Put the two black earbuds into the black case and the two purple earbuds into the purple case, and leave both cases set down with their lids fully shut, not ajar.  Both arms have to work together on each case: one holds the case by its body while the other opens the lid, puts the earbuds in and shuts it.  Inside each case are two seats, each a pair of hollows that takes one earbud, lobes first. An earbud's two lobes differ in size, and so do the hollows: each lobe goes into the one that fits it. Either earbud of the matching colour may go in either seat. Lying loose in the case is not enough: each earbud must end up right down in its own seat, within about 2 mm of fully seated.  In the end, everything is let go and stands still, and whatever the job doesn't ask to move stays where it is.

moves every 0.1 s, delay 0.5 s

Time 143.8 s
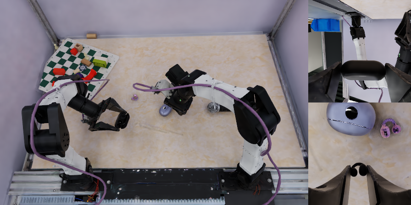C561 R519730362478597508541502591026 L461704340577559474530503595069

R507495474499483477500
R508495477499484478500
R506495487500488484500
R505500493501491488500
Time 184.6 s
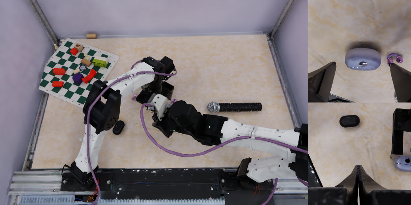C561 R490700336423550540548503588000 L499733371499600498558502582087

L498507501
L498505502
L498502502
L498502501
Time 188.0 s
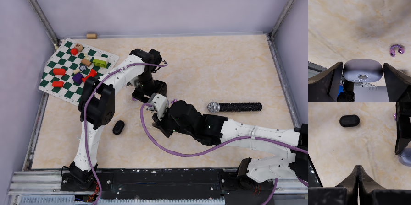C561 R490700337424551539548503588000 L496727370517596479555508583065

R512495527495498487500 L502483494490497486490
R513499524494497487500 L501482492488496485490
R513503520492497487500 L502481490488496484490
R509501522492497488500 L502480489487496483490
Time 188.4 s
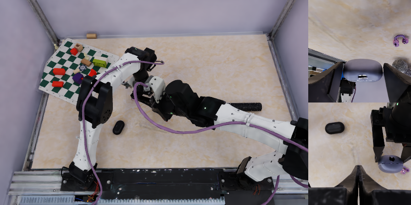C561 R490694350429557542551501586000 L497723369528591471555509583065

R507507520493497490500 L501477491487494481490
R507513513494497491500 L502474492488494479490
R506514508495497493500 L502473493489494480490
R502513503496497495500 L504472495493494481490
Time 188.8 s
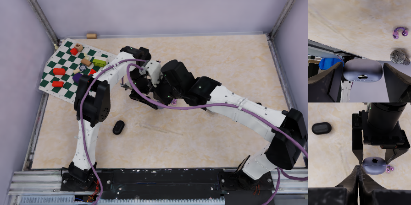C561 R492690361436565540552499585000 L497721369539585466553509584065

R501510502498498497500 L505471498495494482490
R501507503 L505471498497495483490
R500508504 L505468500498495484490
R499510504 L504467501499495484490
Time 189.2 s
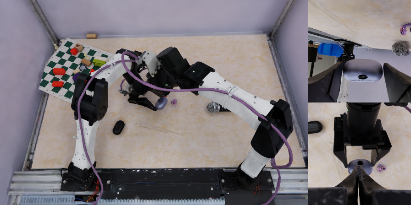C561 R492691368441572537553500585000 L495720367550576458550514585065

R498512505 L503467501499495484490
R499512504 L503469501500495486490
R500510502 L503471502501496488490
R502509501 L504472502502497490490
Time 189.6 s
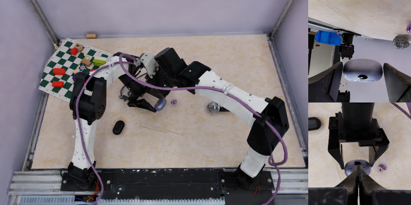C561 R492694369442574535552500586000 L495720365559567455548516586065

R502507501 L504473502502498491490
R502507501 L503474502502498492490
R502506501 L503474502502498492490
R502506501 L503476502502498493490
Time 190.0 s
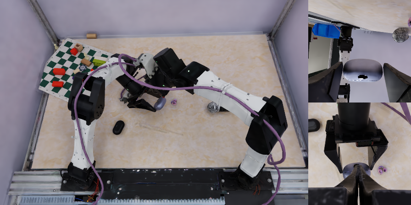C561 R491695369442574535552500586000 L495718365565562455546516587065

R502505501 L502483501501498495490
R502503501 L501492500
R502502500
L499503499
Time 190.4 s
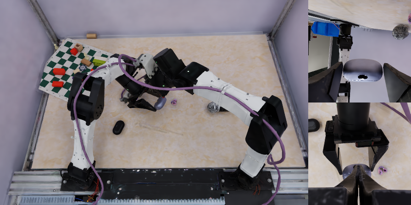C561 R491696370442574535552500586000 L496717365567560456546514588065

L499504499
L499504499
L499504499
L499504499
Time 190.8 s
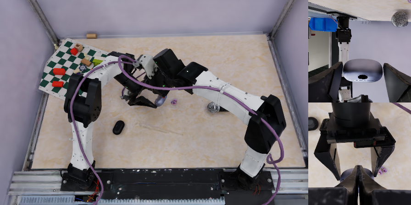C561 R491697370443574534551500586000 L496711366571557459545508589065

L500503499
L500503499
L500503500
L500503500
L500502500
L500502500
L500502500
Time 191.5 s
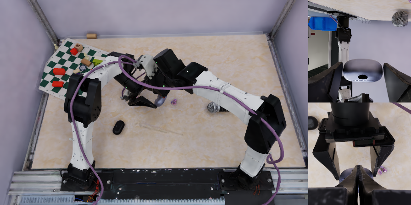C561 R491698370443575534551500586000 L496711365571557459545509589065

L500502500
L500502500
L500502500
L500502500
R500503498 L500502500
R500508496499499500500 L500502500
R501511495 L500502500
R500508495 L500502500
R501503497502498503500 L500502500
R504500496502499503500
R508499494502499502500 L501498500
R512500492 L501496500
R512500493 L501496501
R511501493 L500496501
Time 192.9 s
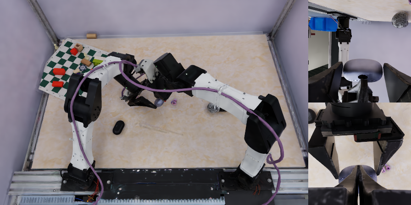C561 R492703368444577531550501586000 L496712365570558458545510589065

R510502494 L500496501
R509503494 L500496501
R510503494498499497500 L500496501
R510503494498499497500 L500496501
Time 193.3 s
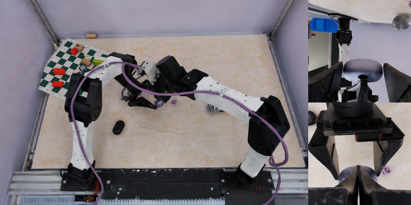C561 R492704368441574533550500587000 L496712365570558458545510589065

R510501493498500497500 L500497501
R510500492498500497500 L500497501
R510500492498500497500 L500497501
R510500494497500497500 L500498501
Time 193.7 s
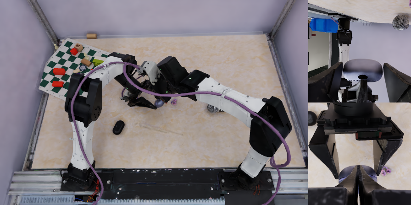C561 R493703368441573534550500587000 L496712365569558458545510589065

R510501494497500497500 L499498501
R510500493497500497500
R510499492497500497500
R510498492497500497500
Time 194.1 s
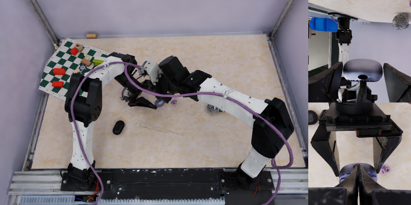C561 R494702367440573534549500587000 L496712365570557458545510589065

R510498493497500497500
R509497494498500498500
R507492496
R503484499 L502500497
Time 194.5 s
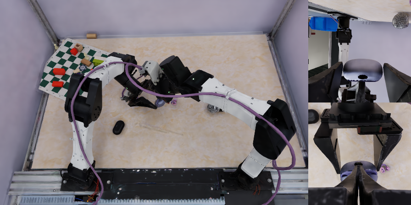C561 R495701366440573534549500587000 L496712365570557458545510589065

R504477499503500503500 L502500497
R505473499502500503500 L502500497
R502477500502500503500 L502500498
R499480503503500503500 L501500498
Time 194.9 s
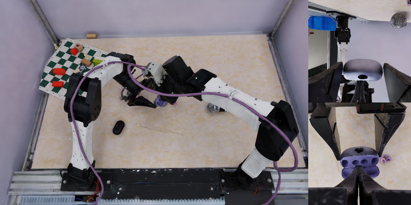C561 R499702364444577531549501587000 L496712366571557459544510589065

R494481507504500504500
R491479509505500505500
R490478510506500506500
R489478511507500506500
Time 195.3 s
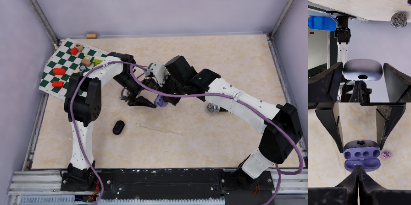C561 R502699361444578529549502587000 L496712366571557459544510589065

R489481510506500506500 L500502500
R491486508505500505500
R493491506504500504500 L500502500
R496495503502500502500
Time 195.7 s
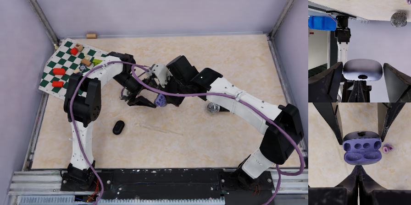C561 R504699360446580528549503587000 L496711366571557459544510589065

R498497501
R499499500
hold
hold
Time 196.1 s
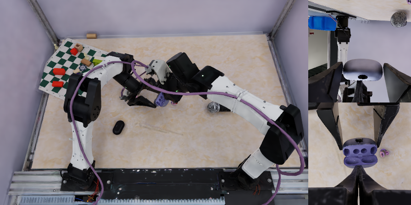C561 R502696362443577531549501587000 L496711366571557459544510589065

hold
hold
hold
hold
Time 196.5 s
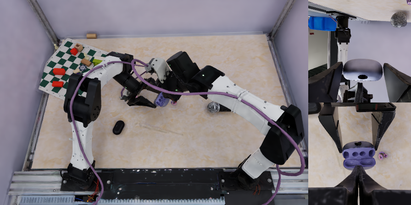C561 R501694363442575532549501587000 L496711366571557459544510589065

hold
R500502499
R500502499
R500502499
R500502500
R500502500
R501502500
R501502500 L486500497500497500490
R501502500 L471500494500493500490
R501502500 L464500491500491500490
R499499501501501501500 L456497493502489500490
R497496503 L455496496505488499490
R496494504502502502500 L459498495505490499490
R487504510504503504540 L461501494505491499490
R478516516505505506540 L463502494505492499490
R471527522506506507530 L463502492505492499490
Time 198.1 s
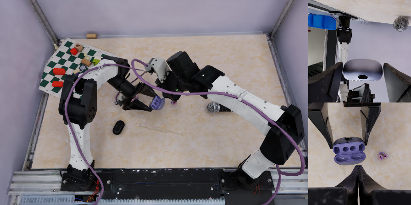C561 R501694363442575532549501587000 L489712362572557460539515591065

R475532520504506505500 L470502493505494499490
R474535522504507505500 L470501492505494500490
R472531524505507507500 L468501491504494500490
R468531526507507509500 L463502489503493500490
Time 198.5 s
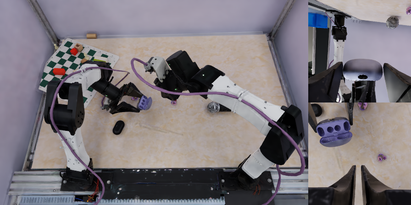C561 R499692364440573534549499587023 L477711361577557470527514595065

R473528522505506508500 L469502490502494500490
R474529522505507509500 L470502487501495499490
R472527523505507510500 L470501485501495499490
R469530525506508511500 L465501484500494499490
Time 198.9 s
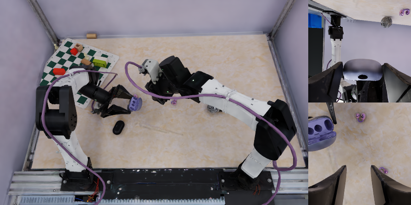C561 R492700369439569539552498585039 L467711360579557478519512597065

R474528520505506509500 L470500485500495499490
R476529519505506509500 L483500486
R478525519505506509500 L495500487
R478523519505506509500 L500500489
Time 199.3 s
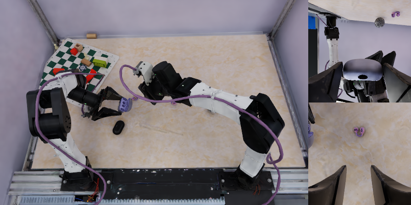C561 R484708374436563544555498584039 L457711359581557485510510599065

R481523516504506508500 L500500490
R485516512503505507500 L500500491
R490511510503505506500 L500500492
R493509508502504506500 L499499496
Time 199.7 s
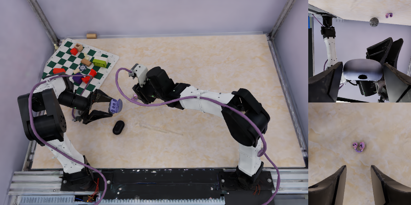C561 R476717379433556549558498581039 L449711358582557491504510599065

R495510507502503505500 L498500498
R497514505501503503500
R499517503500503502500
R500518502500503502500
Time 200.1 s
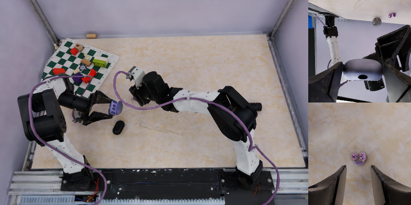C561 R471724383432552552560499580039 L449711356582557490505510599065

R500518502500503502500
R501518501
R502516500
R503514499
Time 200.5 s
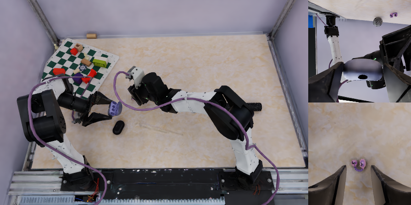C561 R469725385431549554561499579039 L449711355582556490505510599065

R503512499
R504512499
R504513498
R504512498
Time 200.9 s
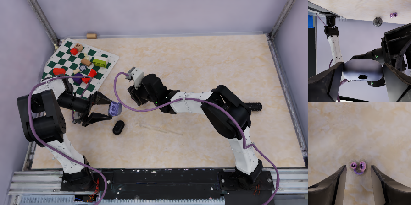C561 R468727385431547555562499579039 L449711355582556490505510599065

R502509499
R500502500
R499498501
R499497501
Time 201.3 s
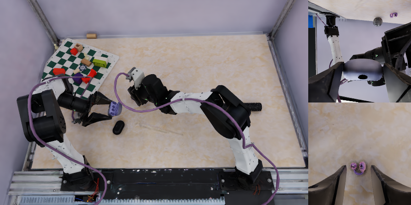C561 R468728385431547555562499578039 L449711355582556490505510599065

hold
hold
hold
R496504502500497499500
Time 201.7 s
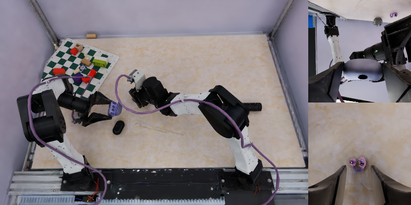C561 R469731385432548556563500577039 L449711355582556490505510599065

R493508503500494499500
R491511504500493499500
R492506505500494500500
R494502506502494501500
R494498508503495501500
R494498510503495501500
R495499510503495501500
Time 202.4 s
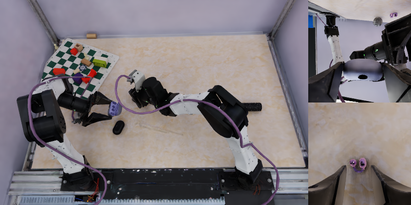C561 R468733385432548555563501578039 L449711355582556490505510599065

R497499510503496501500
R499502508502497501500
R500503508502498500500
R500502507
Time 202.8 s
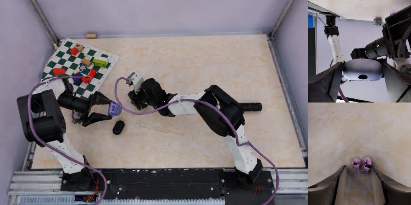C561 R467736384430550551560502580039 L449711355582556490505510599065

R501502506
R502503506
R502503506
R502503506
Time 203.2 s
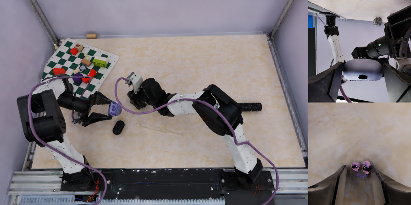C561 R466736385428548551558501581039 L449711355582556490505510599065

R502503504
R502503502
R502502501
R502503500
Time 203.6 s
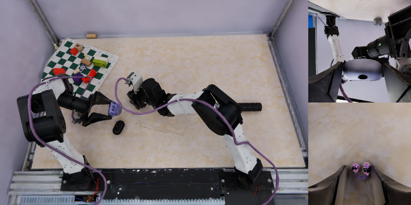C561 R465736385428547551558501581039 L449711355582556490505510599065

R502502500
R502502499
R502502499
R502502499
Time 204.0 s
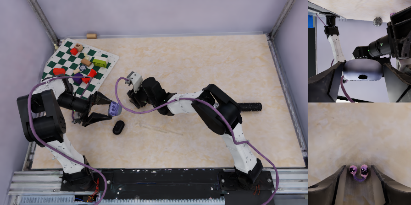C561 R465736386427547550557500582039 L449711355582556490505510599065

R502502499
R502502499
R502502499
R502502499
R502502499
R502502499
R501502499
R501502499
R501502499
R502502499
R501502499
R501502499
R501502498499500499494
R501502499499500499494
R501502498499500500488
